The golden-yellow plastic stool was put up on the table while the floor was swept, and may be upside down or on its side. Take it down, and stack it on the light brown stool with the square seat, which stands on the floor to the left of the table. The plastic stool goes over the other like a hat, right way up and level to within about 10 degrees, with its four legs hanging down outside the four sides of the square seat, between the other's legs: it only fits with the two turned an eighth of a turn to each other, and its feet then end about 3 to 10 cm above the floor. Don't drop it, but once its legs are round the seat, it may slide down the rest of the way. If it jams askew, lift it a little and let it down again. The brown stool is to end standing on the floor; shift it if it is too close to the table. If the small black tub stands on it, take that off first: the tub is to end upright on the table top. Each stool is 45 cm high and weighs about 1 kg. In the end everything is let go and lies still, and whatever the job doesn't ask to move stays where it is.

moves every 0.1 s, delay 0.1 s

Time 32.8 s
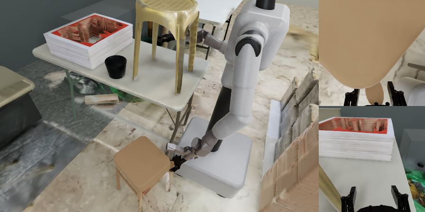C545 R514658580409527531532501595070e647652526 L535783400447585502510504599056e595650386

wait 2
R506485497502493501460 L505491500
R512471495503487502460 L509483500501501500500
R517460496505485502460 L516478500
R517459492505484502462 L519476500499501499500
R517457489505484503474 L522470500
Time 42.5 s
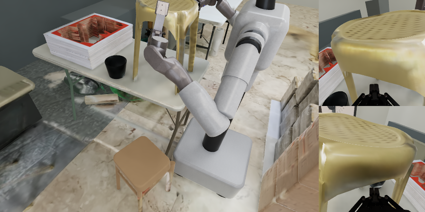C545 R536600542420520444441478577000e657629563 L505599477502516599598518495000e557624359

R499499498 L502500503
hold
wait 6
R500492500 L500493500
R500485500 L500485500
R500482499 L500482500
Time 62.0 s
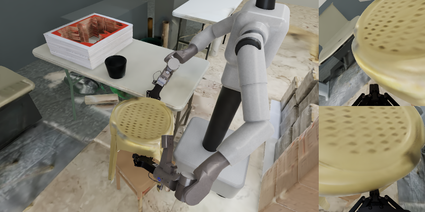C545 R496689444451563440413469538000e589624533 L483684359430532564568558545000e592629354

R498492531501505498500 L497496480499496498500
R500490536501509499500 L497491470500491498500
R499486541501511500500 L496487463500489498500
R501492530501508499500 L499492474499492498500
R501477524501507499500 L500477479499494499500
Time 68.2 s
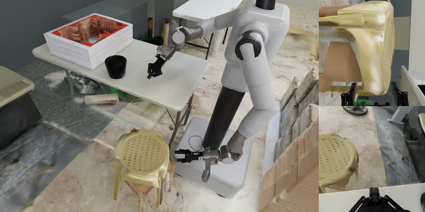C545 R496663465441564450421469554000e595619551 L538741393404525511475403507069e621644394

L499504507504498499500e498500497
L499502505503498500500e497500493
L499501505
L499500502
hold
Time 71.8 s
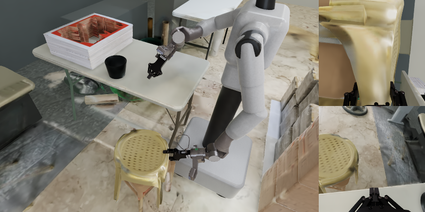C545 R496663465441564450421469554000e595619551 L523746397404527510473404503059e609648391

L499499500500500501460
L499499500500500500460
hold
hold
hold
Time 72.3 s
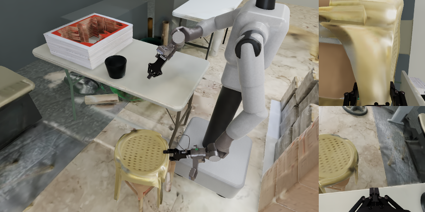C545 R496663465441564450421469554000e595619551 L523745397404527510473404503059e610648391

hold
L499497501
L499494501
L499492501
L499491501
L498490502
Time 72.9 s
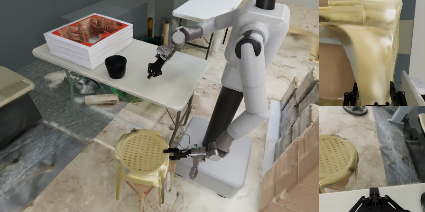C545 R496663465441564450421469554000e595619551 L523744397404527510473404503059e612647389

L499491503
L500493504e502497492
L501495505500500501460e500497492
L501495508500502501460
L500496508500501501460
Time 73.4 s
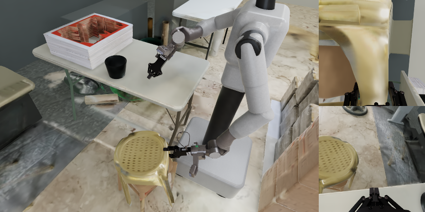C545 R496663465441564450421469554000e595619551 L523741399404527510473404503057e614646388

L499497508
L499497508
L499498507
L499498507
L500498508e497500496
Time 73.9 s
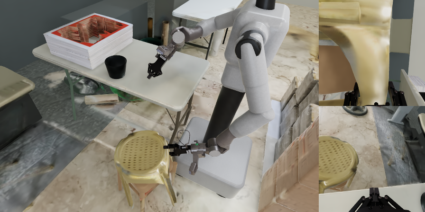C545 R496663465441564450421469554000e595619551 L523741402404527509473404504057e615646388

L500498510e496500496
L499498509
L499498505
L499498503
L499498503
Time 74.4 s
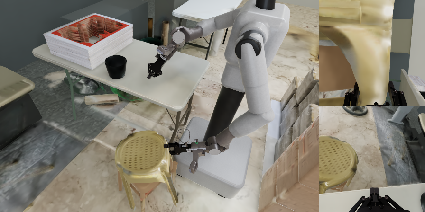C545 R496663465441564450421469554000e595619551 L523741403404527509473404504057e614646387

L499498503
L499498503
L499498502
L499499501
L499499501
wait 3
L500504499
L500508499500500499490
L500508499
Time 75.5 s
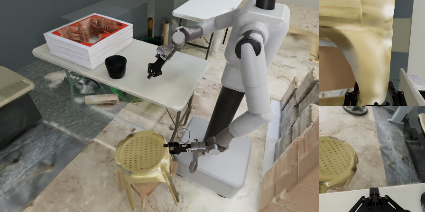C545 R496663465441564450421469554000e595619551 L523742404404526510474403503056e613646388

L502509498500499498490
L503511497
L504513497500499497490
L504515497499499496490
L505516497499498496490
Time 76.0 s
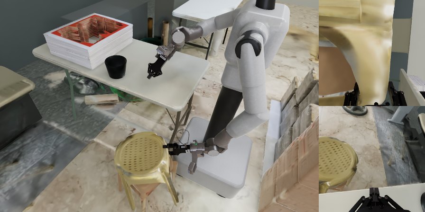C545 R496663465441564450421469554000e595619551 L522743404404526510474403503056e610648389

L507517496499498496490
L508518496500499495490e491503499
L509518495500499494490e491502498
L509518496499500494490
L500500500500500500490
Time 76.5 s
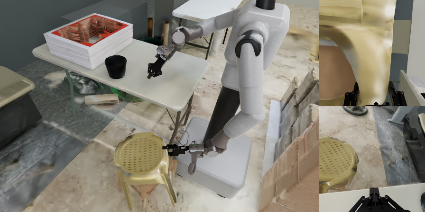C545 R496663465441564450421469554000e595619551 L522745404404525509475403502057e607649390

L500500500
L502502499
L502503499
L502503499
L502503499
L502503499
L502503499
L502502499
L502502499
L504503498
L505503498
L507504497
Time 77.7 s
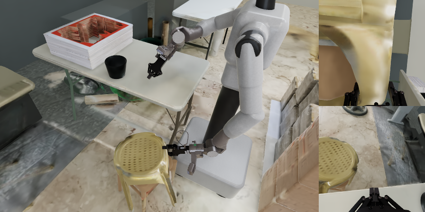C545 R496663465441564450421469554000e595619551 L522745404404525509475403501057e606649390

L509505496
L509507497
L509509497
L508511498500500497490
L509513497500500496490
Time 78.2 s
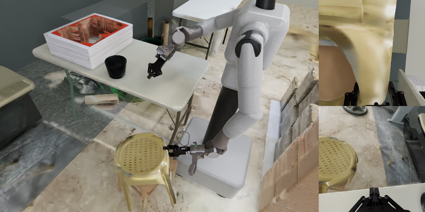C545 R496663465441564450421469554000e595619551 L522746403403523510477403501057e605650391

L509515497499499494490
L511517495499499493490
L500500500500500500490
L500500500
L501502499
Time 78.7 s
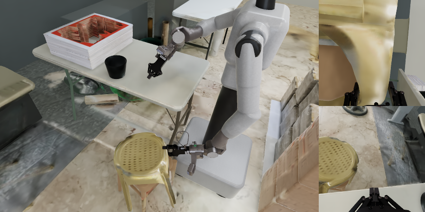C545 R496663465441564450421469554000e595619551 L522746404403523510477403501057e604650392

L502502499
L502502499
L502502499
L501502499
L501502499
L501502499
L502502499
L501500500
L501498500
L500497500
L500496501
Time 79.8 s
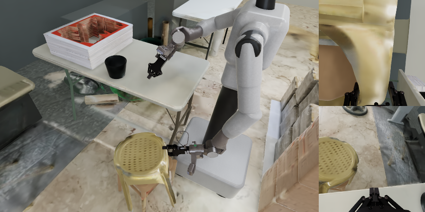C545 R496663465441564450421469554000e595619551 L522746404403524510476403501057e605650391

L500495501
L500494501
L500494501
L500494499501500502490
L501495498501500503490
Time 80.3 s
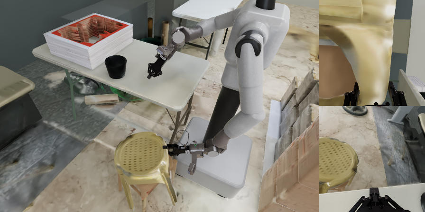C545 R496663465441564450421469554000e595619551 L522745404404525510475403500057e606649390

L501495497502500504490
L500495497502500504490
L499495497502500504490
L499495498502500504490
L499496498502500504490
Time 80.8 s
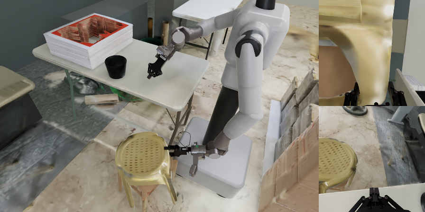C545 R496663465441564450421469554000e595619551 L524745403403521511479402497056e605650391

L499496499502500503490
L498497500
L498497500
L498497500
L498497500
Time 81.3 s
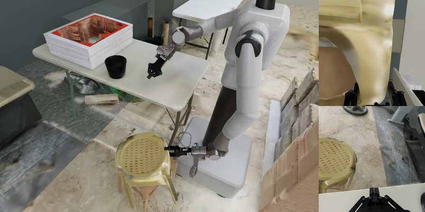C545 R496663465441564450421469554000e595619551 L524744402403519512480402496056e603650392

L498497500
L498497500
L499497500
L499499500
L499501499
L500503500501500500490
L501505500
L503507500
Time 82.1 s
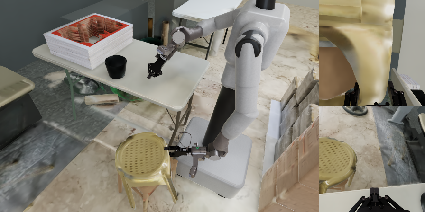C545 R496663465441564450421469554000e595619551 L524744402402517512482402494056e601651394

L505508500
L506510501
L507511501499500496490
L508512501499500495490e503500501
L510513500498500494490
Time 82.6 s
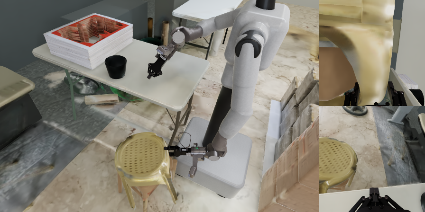C545 R496663465441564450421469554000e595619551 L523745403402515511484401494056e598652396

L511515500497500494490
L511516501497500494490
L511516500498500494490
L511515500498501494490
L511515500499501494490
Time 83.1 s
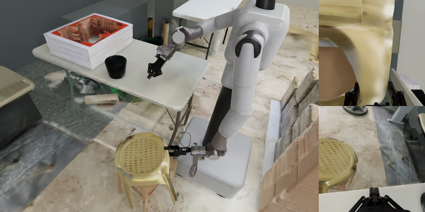C545 R496663465441564450421469554000e595619551 L523745403402516510484401496056e598652397

L510514500499501494490
L510514500499501494490e505499498
L510514500499501494490
L510514500499500494490
L510514500499500494490
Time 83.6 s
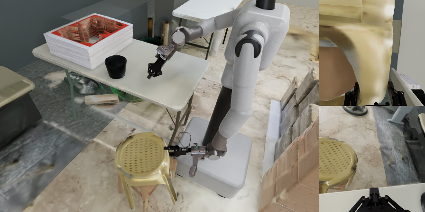C545 R496663465441564450421469554000e595619551 L523745403402516511484401496056e598652397

L511514502498500493515
L511515504498501493515
L510514504497501494513e504499501
L507508502496501497500
L505507502496500497500
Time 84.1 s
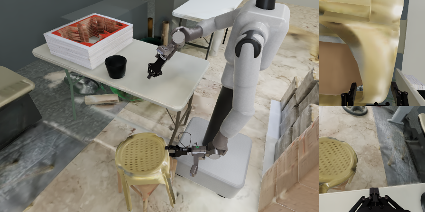C545 R496663465441564450421469554000e595619551 L525748404403521510479402499070e600652396

L505507502496500496500
L504506502498501497500
L504505501
L504505500
L503505500
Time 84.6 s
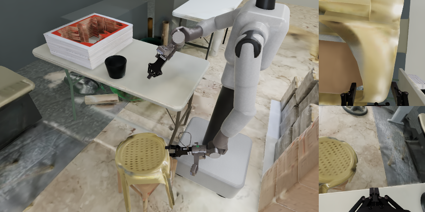C545 R496663465441564450421469554000e595619551 L526749405403522510478403502070e601652396

L503504500
L502503500
L501502499
L501501499
hold
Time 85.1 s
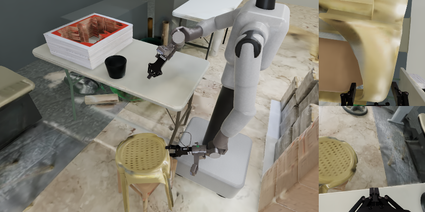C545 R496663465441564450421469554000e595619551 L526749405403524510476403502071e601652396

hold
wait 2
L501499498
L500497497
L501495496
L502493496
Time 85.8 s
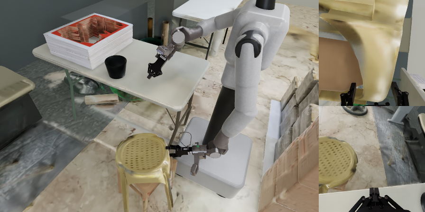C545 R496663465441564450421469554000e595619551 L527749405404525510475403502071e603651395

L506492496
L510492496
L518491493500500500500
L524489491500500499500
L529484488500500497500
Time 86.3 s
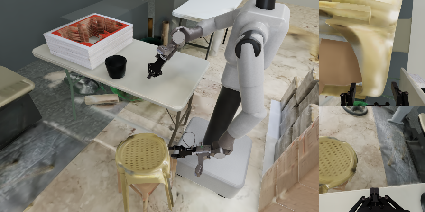C545 R496663465441564450421469554000e595619551 L534746402404526510474403502071e612646389

L530479487500500495500
L526471488500500495500
L521467489499500496500
L510477494
L502490498e503492491
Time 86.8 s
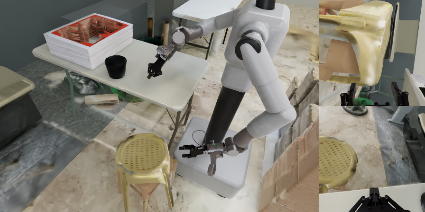C545 R496663465441564450421469554000e595619551 L546736396407535509465406504071e627635379

L497496501e497500495
L497497504
L497497504
L497497503
L498498502
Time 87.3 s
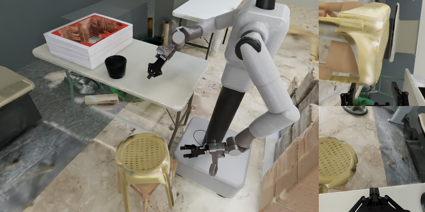C545 R496663465441564450421469554000e595619551 L546735396407534509466406504071e627633377

L499499501
hold
hold
hold
hold
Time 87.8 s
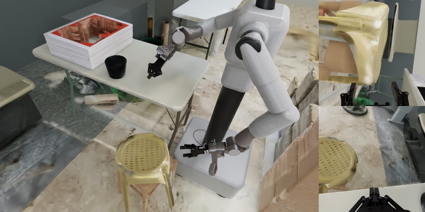C545 R496663465441564450421469554000e595619551 L546735396406534509466406503071e627633377

hold
hold
hold
hold
hold
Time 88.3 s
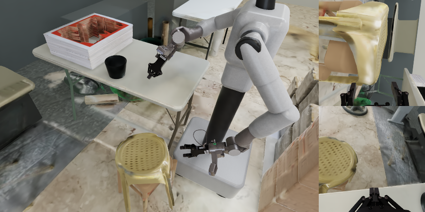C545 R496663465441564450421469554000e595619551 L546735396406534509466406503071e627633377

hold
hold
hold
hold
hold
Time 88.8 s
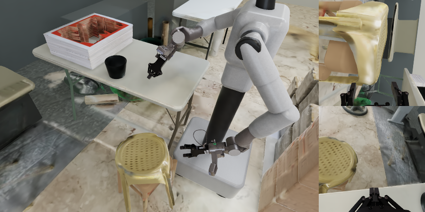C545 R496663465441564450421469554000e595619551 L546735396406534509466406503071e627633377

done
